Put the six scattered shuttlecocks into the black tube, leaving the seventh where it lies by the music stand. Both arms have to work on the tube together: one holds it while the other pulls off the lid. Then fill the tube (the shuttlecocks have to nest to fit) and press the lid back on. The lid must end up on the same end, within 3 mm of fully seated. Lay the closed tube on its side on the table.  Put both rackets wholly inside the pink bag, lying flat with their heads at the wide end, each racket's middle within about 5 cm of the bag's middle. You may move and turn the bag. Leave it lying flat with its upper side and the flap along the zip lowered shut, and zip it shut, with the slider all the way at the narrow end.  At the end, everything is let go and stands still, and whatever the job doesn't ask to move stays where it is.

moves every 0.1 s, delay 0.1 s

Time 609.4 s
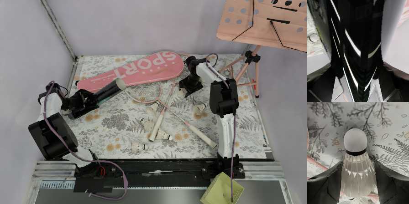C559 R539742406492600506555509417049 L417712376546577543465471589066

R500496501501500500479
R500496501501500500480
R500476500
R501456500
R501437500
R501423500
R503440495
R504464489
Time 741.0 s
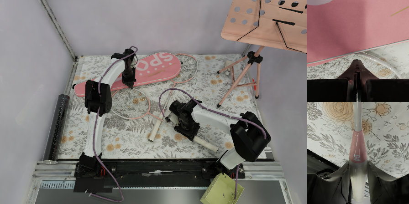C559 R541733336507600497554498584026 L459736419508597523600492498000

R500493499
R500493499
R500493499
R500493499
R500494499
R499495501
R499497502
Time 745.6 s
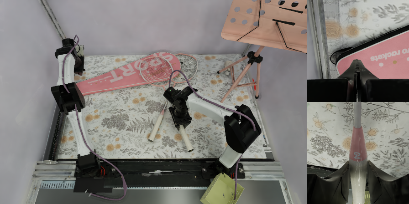C559 R527727348500600504596499526026 L380724436487588545599512505000

R494509508501522499490 L484549516501503503500
R494509507501523499490 L491550513500503502500
R495509506501522499490 L496546511500503501500
R494509504501524499490 L498538513502503501500
R493510503500525499490 L498533513503503501500
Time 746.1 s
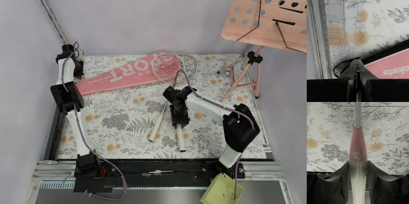C559 R525727348500600505600499505026 L377734437486588545599513504000

R495510502500521498490 L498530511502502501500
R495511500500522498490 L499523510
R495512499500523497490 L498517511502502501500
R495512498500520497490 L499517509
R496513496500521497490 L499517508
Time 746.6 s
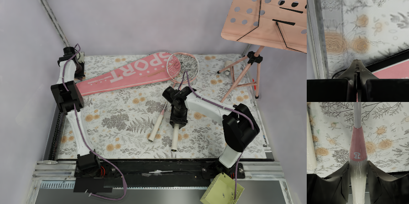C559 R523727348501600506598500483026 L376738438486588546599514504000

R497513496500522497490 L500517507
R498514495499521497490 L500517507
R502514495499516496490 L500517507
R505514496498510496490 L500514505
R507514496498506495490 L501507503
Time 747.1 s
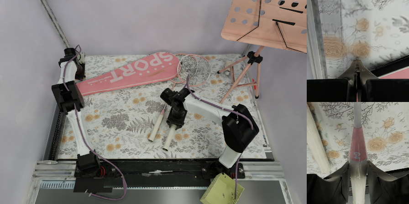C559 R520727347500600506593502463026 L376740440486587546599514503000

R507514496498504495490 L501506502
R508514496498503495490 L502506500
R508514496498503495490 L502506499
R507512496498502496490 L502506498
R505508497499501497490 L502506497
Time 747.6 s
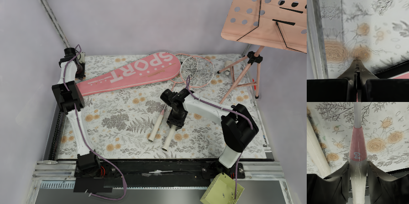C559 R521730347503600505592499460026 L376740441486587548599515503000

R502504499 L502506497
L502505497
L502505497
L502505497
L502505497
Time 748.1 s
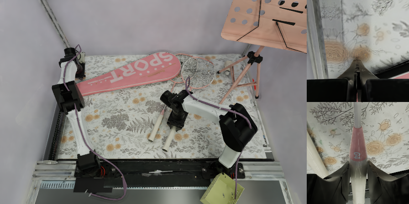C559 R521731347504600506592499460026 L376740441486587548599515503000

L502505497
L502505497
L502498495
L503490493
L505488486496500499500
L507485480494500498500
L510486470491500497500
L512487460487500496500
L515488452484500495500
L515488448482499495500
L516488445481499494500
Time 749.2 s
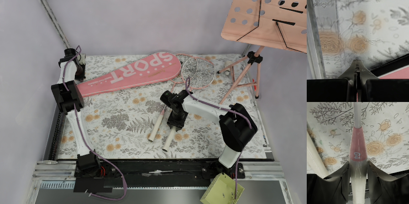C559 R521731347504600506592498460026 L377741436488590542599513502000

L517489442479499494500
L520489439478499494500
L522489438477499493500
L523488435477499493500
L525488435478499493500
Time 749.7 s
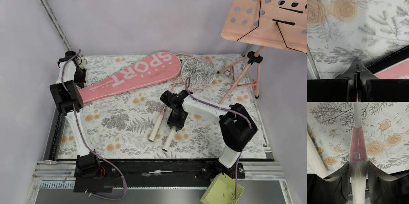C559 R521731347504600506592498460026 L382742422493596526600508499000

L528487435480499494500
L529487436481499494500
L530486441484498495500
L500500500500500500500
L500500500500500500500
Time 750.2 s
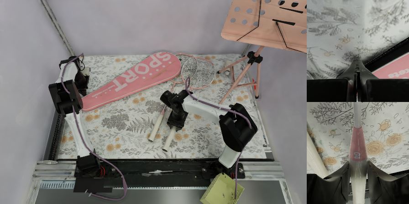C559 R521731347504600506592498460026 L389743405499600509600502498000

L493500513
L495499513503500501500
L495498513504500501500
L496498513505500502500
L496498513506500502500
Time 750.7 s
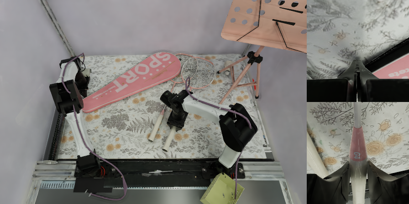C559 R521731347504600506592498460026 L389743405500600505600500497000

L496498513506500502500
L496493512505500502500
L496487512504499502500
L496482511503499501500
L497476509503498501500
L498477505502498501500
L499477501
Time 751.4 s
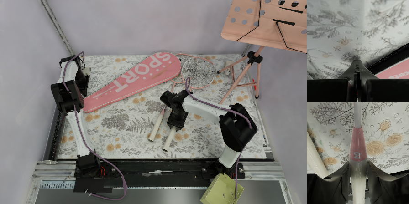C559 R522731347504600506592498460026 L388743408500600505600500497000

L499478499
L499479498
L499480499502499502500
L499480500503499502500
L499480501503499502500
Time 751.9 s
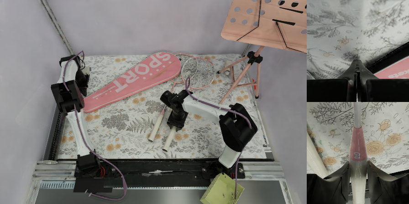C559 R522731347504600506592498460026 L388743408500600504600500497000

L498481502504498502500
L498481503504499502500
L498483503504499502500
L498487502503500502500
L499493502
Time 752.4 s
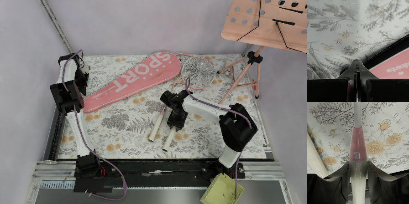C559 R522731347504600506592498460026 L388739408500600506600501499000

hold
L499504500
L499505499
L499505499
L500505500
L500505499
L500505500
L500504500
L500504500
L500504499
L500503500
L500501500
L500500500
hold
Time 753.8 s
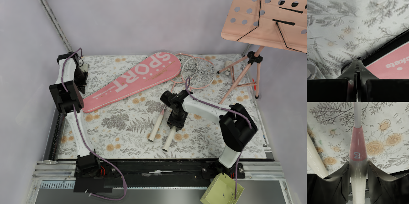C559 R522731347504600506592498460026 L388736409499600508600502499000

L501502498
L501503498
L501504498
L500504498
L500503498
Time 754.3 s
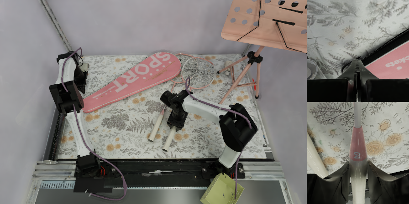C559 R522731347504600506592498460026 L388736409499600507600501499000

hold
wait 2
L504499494
L507499488
L510500482499500499500
L509492484501499500500
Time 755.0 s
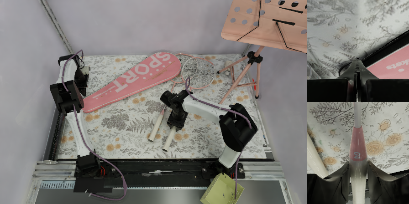C559 R522731347504600506592498460026 L390742403501600499600499499000

L509482491505499501500
L510481492505499501500
L512484489504500501500
L513488487503500500500
L514490484
